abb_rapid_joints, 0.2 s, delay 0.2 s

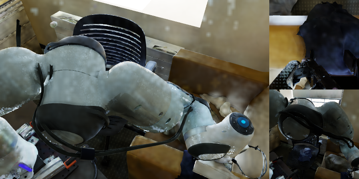R joints -55 55 8 -86 -10 139 -61, 464 -515 241, -1 1 -100, -28 96 1, 56. Camera 71 -502 1070, 47 42 -78, 67 -74 0
MoveAbsJ [-55.1,55.3,8.3,-85.8,-10.1,139.4,-60.7], vmax, fine, tool0;
g_MoveTo 56.2;

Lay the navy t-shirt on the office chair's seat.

MoveAbsJ [-54.8,56.7,7.9,-85.1,-10.4,140.3,-60.4], vmax, fine, tool0;
g_MoveTo 56.1;
